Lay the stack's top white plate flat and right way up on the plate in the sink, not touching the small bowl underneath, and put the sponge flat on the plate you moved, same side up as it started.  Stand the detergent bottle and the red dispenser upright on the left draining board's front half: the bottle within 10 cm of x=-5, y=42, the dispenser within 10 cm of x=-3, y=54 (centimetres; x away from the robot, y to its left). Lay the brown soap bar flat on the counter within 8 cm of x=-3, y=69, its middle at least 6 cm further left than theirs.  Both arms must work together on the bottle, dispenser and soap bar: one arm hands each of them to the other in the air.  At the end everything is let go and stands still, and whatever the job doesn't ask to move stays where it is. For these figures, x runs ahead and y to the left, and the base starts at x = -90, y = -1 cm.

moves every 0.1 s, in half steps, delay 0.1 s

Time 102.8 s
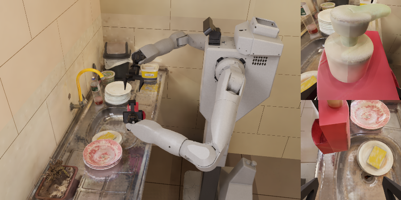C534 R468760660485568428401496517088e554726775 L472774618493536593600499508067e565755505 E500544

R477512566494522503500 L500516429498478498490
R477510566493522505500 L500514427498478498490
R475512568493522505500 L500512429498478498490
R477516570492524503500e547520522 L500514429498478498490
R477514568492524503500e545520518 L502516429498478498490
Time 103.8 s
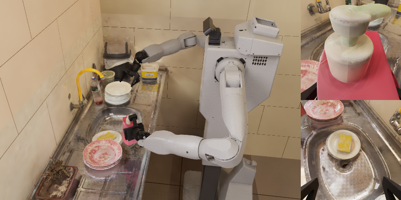C534 R456765691453557433415492553088e573732785 L469777586457535583589499546067e583731488 E500544

R490502528496510503500 L503510465498490498490
R485506540496514503500 L499506460496488501490
R490504532496510503500 L500504468498490500490
R484506547496514503500 L501506462496490501490
R488504532496510503500 L504510467496492499490
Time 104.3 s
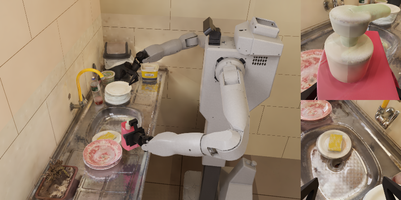C534 R452767699445554436422492561088e577733787 L469778576448535578582498556067e583715484 E500544

R484506545496514503500e519512503 L499508462496490499490
R490504530496510501500 L499506466498490500490
R486512542496514501500 L499506452498486500490
R481520553494518503500 L497506438496480501490
R469518565493524505500 L494504428494480501490
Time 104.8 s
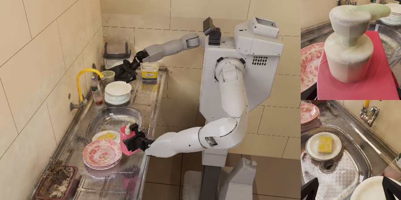C534 R448767707436549441429492570088e580735787 L468780565438536570574497567067e580699484 E500544

R465522567493528505500 L488496431496480503490
R457518554493528505500 L487494433499482504490
R453520543491528505500 L488502429496480503490
R446524532491528505500 L490508429496484503490
R444526518491528505500 L486504427496484503490
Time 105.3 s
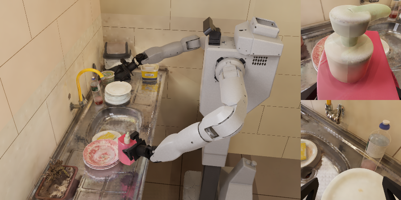C534 R438771722421543456448493585088e581739786 L467782551428536559562498578067e578688485 E500544

R441526510491528505500e470550462 L486506429498484502490
R438524506489526508500e468552456 L488508429498486502490
R439532500491522505500 L488510429498488502490
R441536496492518503500 L488512429496488503490
R438528488494512503500 L490514431496490503490
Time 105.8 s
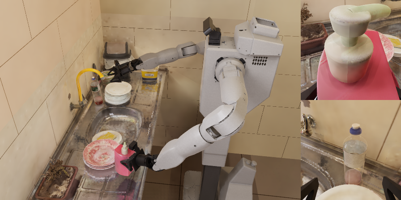C534 R422776726410535473470497595088e573749777 L465785535420535548551498586067e579687484 E500544

R435522485496508503500 L491516433498492502490
R439518484 L488520431498492500490
R445506485 L491520435498492500490
R466498491 L494512456
R487496496e490506485 L498520468498496500490
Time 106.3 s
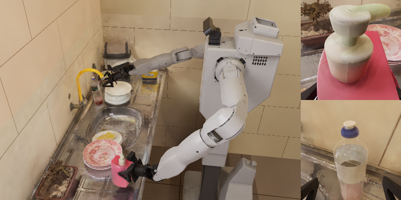C534 R409783723409534477475499597088e563754767 L462789520416535542544499590067e580690484 E500544

R498496500e501506494 L496524472
L498528474500498500490
L501526480500498500490
L500522488
L499514492
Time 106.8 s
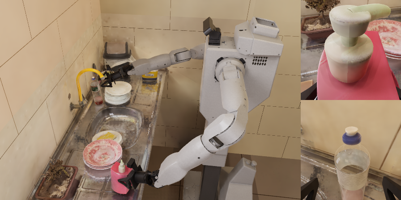C534 R408782722409533476474499597088e562755765 L462795515415535540542498591067e582696483 E500544

L499512494
L501514494
L499516494
L499516494
L501510496
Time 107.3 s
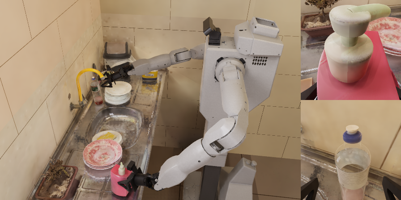C534 R408783722409534476474499597088e562755765 L462798514415535540542499591067e583701483 E500544

L501504496
L499500496
L499498496
L499498496
L499498494
L499498496
hold
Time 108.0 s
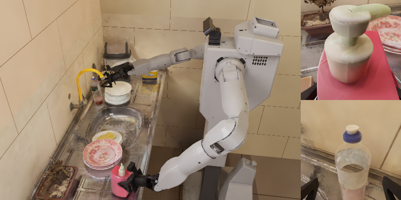C534 R408783722409534476474499597088e561755765 L462800514415535540542499591067e583703483 E500544

hold
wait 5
R486502498505500491500 L500502500
R471506498510500485500 L500506498
R459498498509502489500 L500514500
R456488486505500495500 L502518500
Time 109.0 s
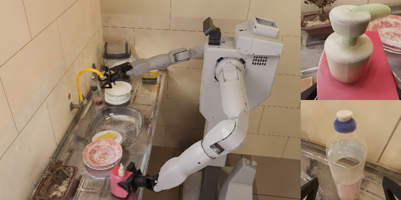C534 R406787725412542479475497597088e559754764 L461800514415535540543500590067e583703483 E500544

R459500483 L502518502
R464508487 L504516499
R471508492 L502510500500498498523
R475506493 L504508499500498498523
R485500494500500500460 L504508499499500496521
